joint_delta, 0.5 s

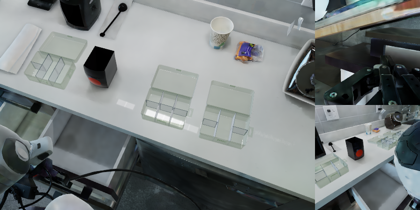R joints -35 -23 95 -159 19 129 51, 173 174 -37, -18 -47 -86, 20 84 -50, 1. Camera -1 -151 962, 45 4 -89, 9 -100 0

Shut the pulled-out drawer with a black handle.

R403514597518529524489499
